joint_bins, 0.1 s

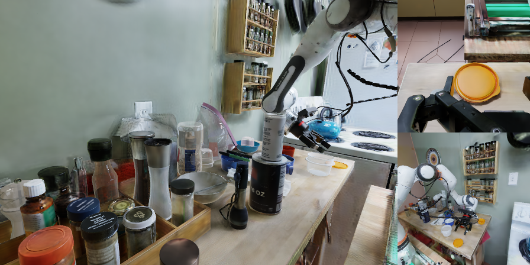R joints -21 38 -6 -106 -19 89 -18, 307 -265 62, -86 0 -51, 0 100 -1, 87. Camera 110 721 313, 68 -70 -22, -72 -70 2

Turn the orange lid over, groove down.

128 129 128 127 128 129 129 255
